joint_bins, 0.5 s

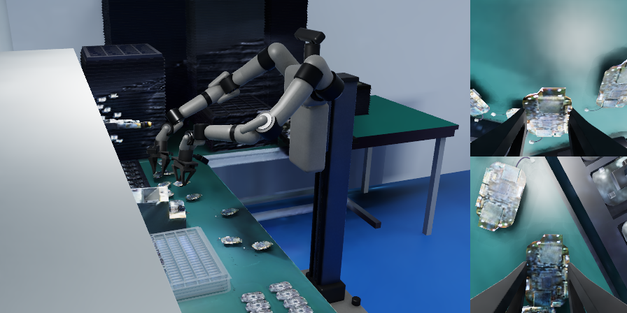R joints -45 36 -49 -58 14 21 -51, 546 -274 37, 21 35 -91, 85 -53 -1, 36. L joints -41 1 -58 -71 -64 -13 -78, 491 -101 55, 20 6 -98, -34 94 -1, 36. Camera 950 1680 829, -34 -88 -34, -93 36 0

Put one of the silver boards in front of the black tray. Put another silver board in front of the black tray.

132 123 132 136 122 123 128 66 130 116 125 151 122 127 140 67
